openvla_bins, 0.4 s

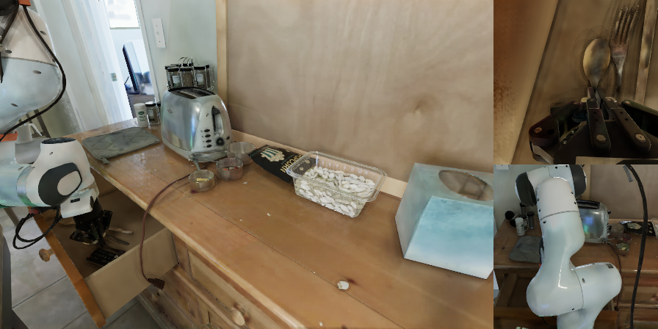R -461 245 749, 0 88 48, 32 -45 84, 6. Camera 339, -1 -88 -48

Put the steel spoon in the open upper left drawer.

128 128 129 128 128 128 7
